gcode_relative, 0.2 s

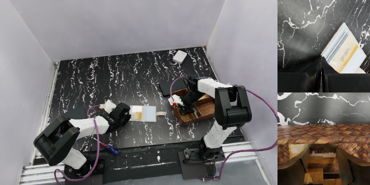R 257 -247 24, -10 51 -86, 98 21 1, 50. L 257 68 18, 63 -17 -75, 49 -66 56, 0. Camera -143 26 891, 54 -4 -84, -10 -99 -2

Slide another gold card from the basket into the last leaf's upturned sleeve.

T1 G91 G1 X-0.3 Y-0.2 Z-0.6 A0.0 B0.0 C0.0 S50.6
